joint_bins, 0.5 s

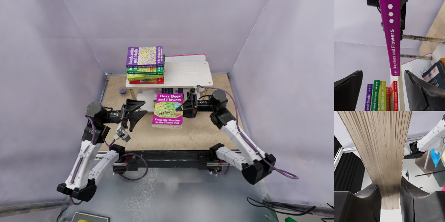R joints 27 54 51 4 -63 102, 138 -51 393, 2 100 -1, -19 0 -98, 22. L joints -17 36 52 -13 69 80, 141 107 412, 6 -100 1, -12 -1 -99, 65. Camera -176 -3 952, 49 1 -87, 0 -100 -1

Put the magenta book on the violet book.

128 128 128 128 128 128 0 128 128 128 127 128 128 192
